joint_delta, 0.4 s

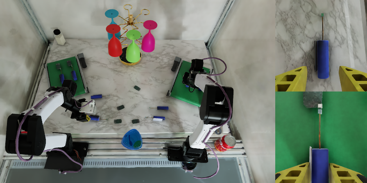R joints -2 103 63 -20 3 18, 422 -342 50, 48 -9 -87, -35 -93 -10, 22. L joints 0 72 37 -56 29 91, 171 217 57, -3 -49 -87, -100 5 1, 40. Camera -175 -30 946, 49 0 -87, 4 -100 3

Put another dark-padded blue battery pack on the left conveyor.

R502500501504510502478 L500500500500501500501
